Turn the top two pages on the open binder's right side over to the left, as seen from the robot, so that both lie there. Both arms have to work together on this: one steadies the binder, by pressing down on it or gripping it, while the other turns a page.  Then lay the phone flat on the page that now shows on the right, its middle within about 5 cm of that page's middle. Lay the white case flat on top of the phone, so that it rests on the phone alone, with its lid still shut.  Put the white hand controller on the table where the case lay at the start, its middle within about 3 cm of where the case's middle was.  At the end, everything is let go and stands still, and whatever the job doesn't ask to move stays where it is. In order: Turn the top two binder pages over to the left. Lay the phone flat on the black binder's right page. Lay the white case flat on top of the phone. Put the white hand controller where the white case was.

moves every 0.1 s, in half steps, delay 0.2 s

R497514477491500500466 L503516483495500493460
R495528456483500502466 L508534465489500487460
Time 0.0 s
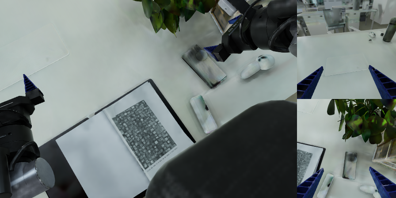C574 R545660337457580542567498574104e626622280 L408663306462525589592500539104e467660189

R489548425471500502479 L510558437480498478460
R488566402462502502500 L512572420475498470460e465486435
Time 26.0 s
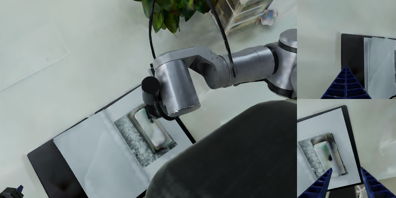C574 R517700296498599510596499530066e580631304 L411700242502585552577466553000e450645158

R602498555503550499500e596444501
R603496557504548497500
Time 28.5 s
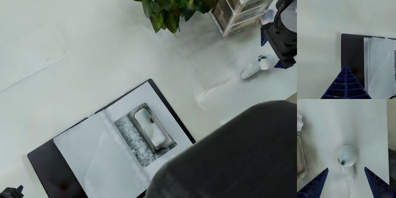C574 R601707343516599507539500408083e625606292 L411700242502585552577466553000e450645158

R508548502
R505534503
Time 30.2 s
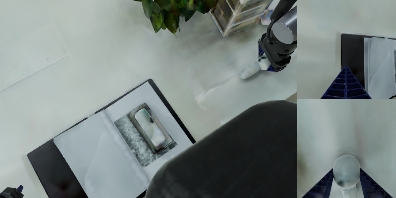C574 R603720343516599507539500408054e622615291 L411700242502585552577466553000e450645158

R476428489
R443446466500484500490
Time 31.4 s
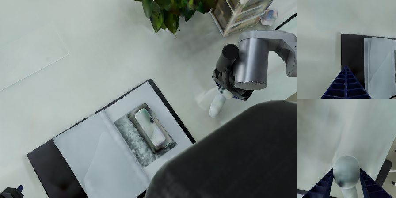C574 R562709313512598514579500438054e617622292 L411700242502585552577466553000e450645158

R467554477
R489540491
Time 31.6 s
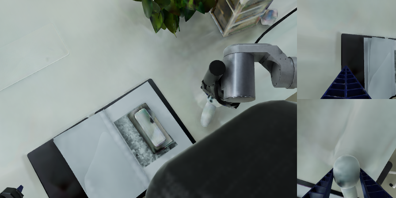C574 R554713307509598514583500444054e612628292 L411700242502585552577466553000e450645158

R496522495
R497508501
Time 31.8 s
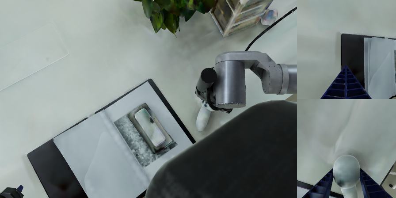C574 R552718305510599514584500445054e609631291 L411700242502585552577466553000e450645158

R497504498
hold
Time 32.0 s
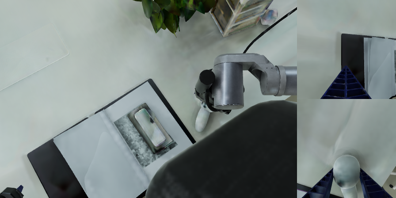C574 R552720306510598514584500445054e609632291 L411700242502585552577466553000e450645158

hold
hold
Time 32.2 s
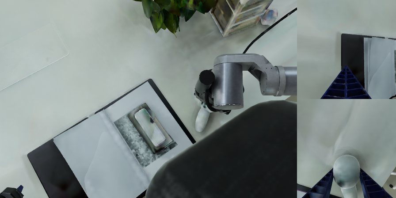C574 R552720305510599514584500445054e609632291 L411700242502585552577466553000e450645158

hold
hold
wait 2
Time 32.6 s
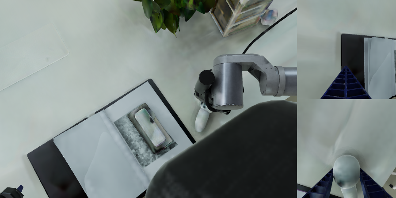C574 R551720305510599514584500445054e608632291 L411700242502585552577466553000e450645158

R500500500502500501523
R500500500502500501523
R502500497500500500519
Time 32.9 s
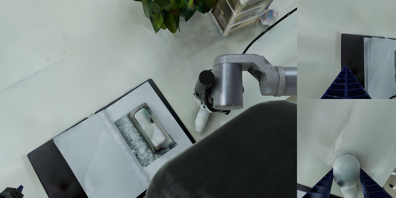C574 R551720306509598515584500445055e608632291 L411700242502585552577466553000e450645158

hold
hold
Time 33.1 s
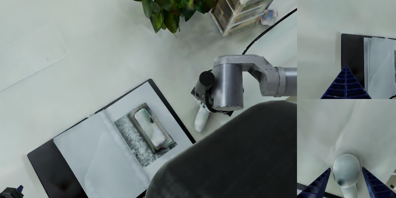C574 R551720305509598515584501445074e609632291 L411700242502585552577466553000e450645158

hold
hold
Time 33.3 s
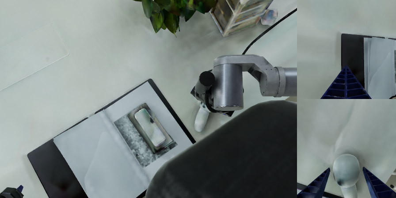C574 R551720305509598515584500445075e609632291 L411700242502585552577466553000e450645158

R502484501
R500466500
R499442506
R500426509
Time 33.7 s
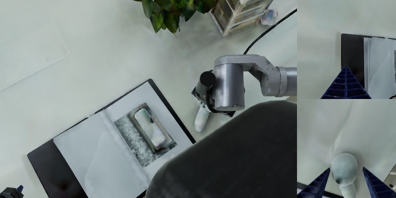C574 R552718305510598514584500445075e609631291 L411700242502585552577466553000e450645158

R520420525
R541424537
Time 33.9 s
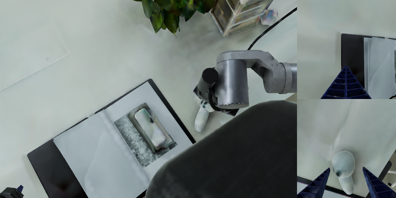C574 R553712305510599514583499445075e611628292 L411700242502585552577466553000e450645158

R547444540
R538464530
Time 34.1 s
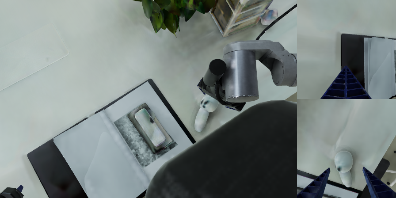C574 R556704307510599514584500445075e614623294 L411700242502585552577466553000e450645158

R521484516
R506494506
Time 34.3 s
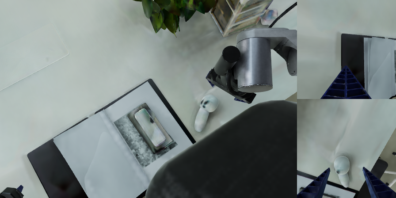C574 R560699311510598515584500445075e618616294 L411700242502585552577466553000e450645158

hold
hold
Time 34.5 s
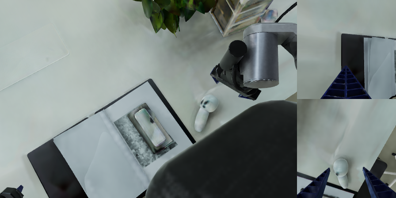C574 R562698312510598515584500445075e620614294 L411700242502585552577466553000e450645158

hold
hold
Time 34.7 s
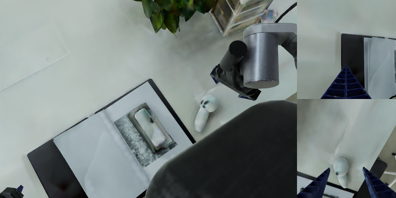C574 R562698312509598515584500445075e620614294 L411700242502585552577466553000e450645158

hold
hold
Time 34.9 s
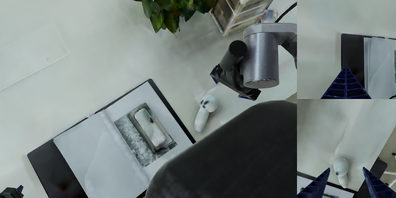C574 R562698312509598515584500445075e620614294 L411700242502585552577466553000e450645158

hold
hold
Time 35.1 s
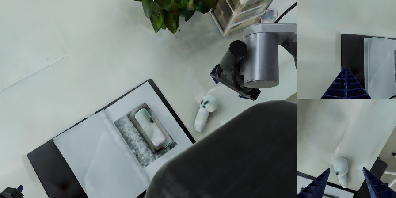C574 R562698312509598515584500445075e620614294 L411700242502585552577466553000e450645158

hold
hold
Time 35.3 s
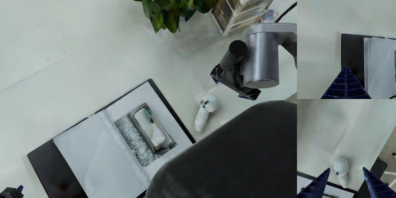C574 R562698312509598515584500445075e620614294 L411700242502585552577466553000e450645158

hold
hold
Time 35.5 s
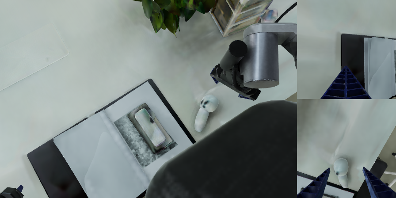C574 R562698312509598515584500445075e620614294 L411700242502585552577466553000e450645158

hold
hold
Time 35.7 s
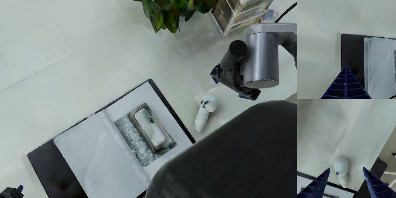C574 R562698312509598515584500445075e620614294 L411700242502585552577466553000e450645158

done
